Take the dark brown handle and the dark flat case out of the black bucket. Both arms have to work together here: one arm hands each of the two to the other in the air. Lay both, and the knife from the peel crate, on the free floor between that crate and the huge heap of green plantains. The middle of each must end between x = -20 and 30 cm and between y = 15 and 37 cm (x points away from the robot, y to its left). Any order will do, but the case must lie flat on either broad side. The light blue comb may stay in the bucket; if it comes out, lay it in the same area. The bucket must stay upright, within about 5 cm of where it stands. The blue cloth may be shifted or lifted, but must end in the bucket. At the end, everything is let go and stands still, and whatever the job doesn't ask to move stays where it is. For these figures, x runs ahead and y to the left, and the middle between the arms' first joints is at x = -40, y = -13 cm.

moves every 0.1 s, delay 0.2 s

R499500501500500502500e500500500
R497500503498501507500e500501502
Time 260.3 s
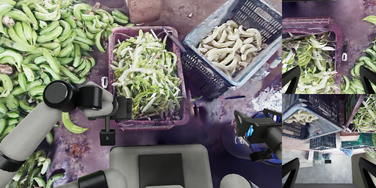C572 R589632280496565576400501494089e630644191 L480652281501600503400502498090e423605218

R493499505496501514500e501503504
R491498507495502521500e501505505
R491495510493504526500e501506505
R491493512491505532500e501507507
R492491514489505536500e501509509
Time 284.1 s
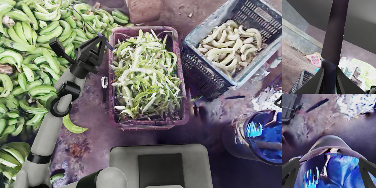C572 R661679295507598517594499465089e620586230 L476611331563453562536447423017e426647215

L483550524490493512490e505508505
L479560526488492514490e506509507
L476573526484492515490e507509508
L473585524481491517490e508510509
L472595519479492519490e509510511
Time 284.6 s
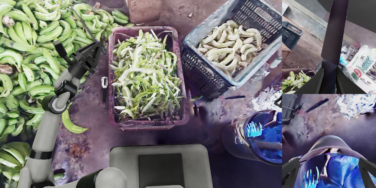C572 R661679295507598517594499465089e620586230 L466637341562479575555444438017e428651217

L470602511477492519490e510510512
L468606502474492520490e511510512
L469608491473494521490e512510514
L470605481472495521490e512508514
L470599472472496522490e512507514
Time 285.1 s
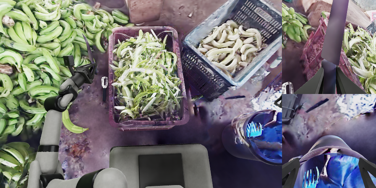C572 R661679295507598517594499465089e620586230 L448696345546541579584451477017e433656223

L470588465473498521490e512507514
L471575460474499520490e512506514
L473563458476500520490e511504513
L476551460479501518490e510503512
L478538464482501516490e509503511
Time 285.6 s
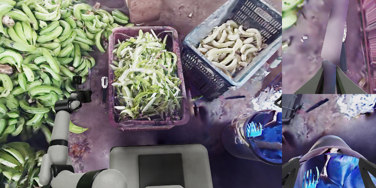C572 R661679295507598517594499465089e620586230 L432742324518587546598480499017e439659229

L481526470485501513490e508502509
L487516479489501509490e506501507
L492508489494500506490e504500505
L497502497498500503490e502500502
hold
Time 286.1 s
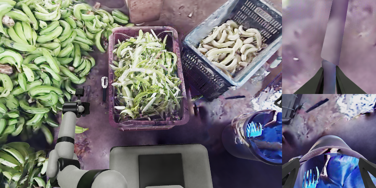C572 R661679295507598517594499465089e620586230 L424756310501597524600498501017e442660233

hold
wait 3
L500502501
L500504501
L501505501
L502504500
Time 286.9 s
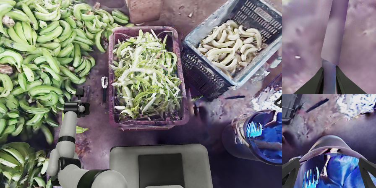C572 R661679295507598517594499465089e620586230 L424757309499598522600501501017e443661234

L502504501
L502505501
L502505501
L503505501
L503505502
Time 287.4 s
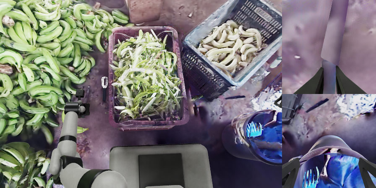C572 R661679295507598517594499465089e620586230 L423759308498598521600502501017e444661235

L503505501
L503505501
L503505502
L500500500500500500490
L500500500
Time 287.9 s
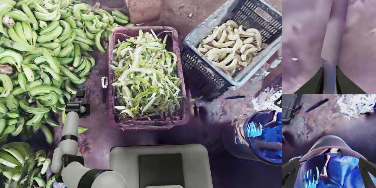C572 R661679295507598517594499465089e620586230 L423760309498598521600501501017e445661236

hold
L500502499
L501502498
L501502498499500499540
L501501498499500499540
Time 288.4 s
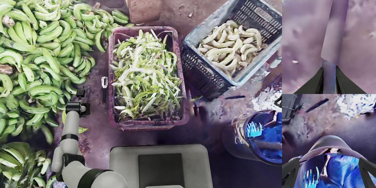C572 R661679295507598517594499465089e620586230 L423760309498598522600501501017e445661236

L500502498500500500537
L503502499500500499517
L502501499
hold
hold
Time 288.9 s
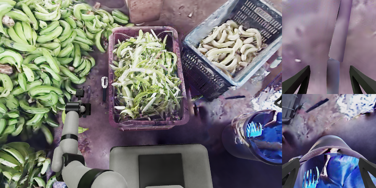C572 R661679295507598517594499465089e620586230 L422760309498598521600502501060e444661236

hold
L501485500
L501470500
L494462500
L489463497
L492478498
L493494496
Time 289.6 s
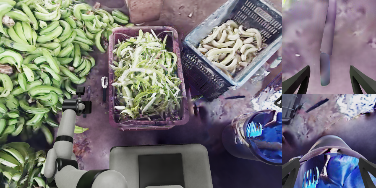C572 R661679295507598517594499465089e620586230 L425747310500598522600500500060e440658232

L495501496
L497501497
L497500499
L497500499
L497500499
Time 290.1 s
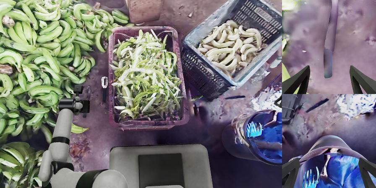C572 R661679295507598517594499465089e620586230 L425746310499598522600501500060e438657230

L497499500
hold
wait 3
R500503500500500500460
R499505500500501500460
R499507500500501500460
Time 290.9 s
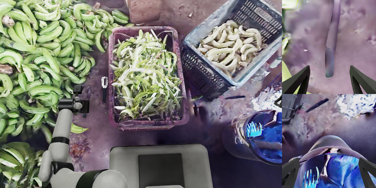C572 R661679295507598517594499465082e620586230 L424746309499598522600501500060e438657230

R499508500500500500479
R499508500500500500494
R499508500
R499508500
R499508500
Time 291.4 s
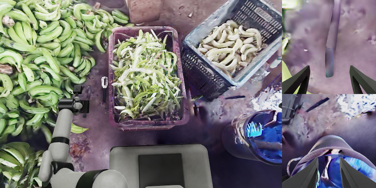C572 R660681295507598517593500464032e620587231 L424746309499598522600501500060e438657230

R499508500500501500500
R499508499
R499508499
R499508500
R499508499e505506498
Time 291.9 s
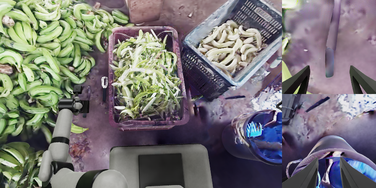C572 R660684295506598517593501463032e621589231 L424746309499598522600501500060e438657230

R499508498499501499500e505506498
R501508495
R504508493
R503507494
R502507495
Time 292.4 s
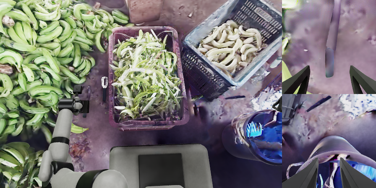C572 R658688295507598517593500463032e622590232 L424746309499598522600501500060e438657230

R502508494
R501508494
R501506495
R502505496
R502506496
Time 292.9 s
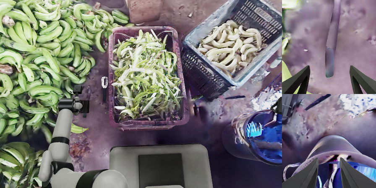C572 R658690294507598517593500463032e622591231 L424746309499598522600501500060e438657230

R501507495
R501507494
R501507494
R502507493
R500500500500500500500
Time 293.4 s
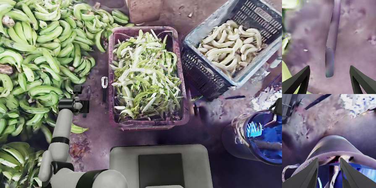C572 R657692294507598517593500463032e622592231 L424746309499598522600501500060e438657230

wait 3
R501501497
R502501495
R503500492
R503501490
R504501492
R504502493
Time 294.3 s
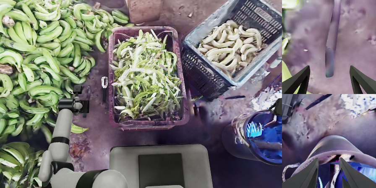C572 R657692293506598518593501463032e623591230 L424746309499598522600501500060e438657230

R504502495
R503502495
R503502494
R503502494
R503501495
R503501496
R502501496
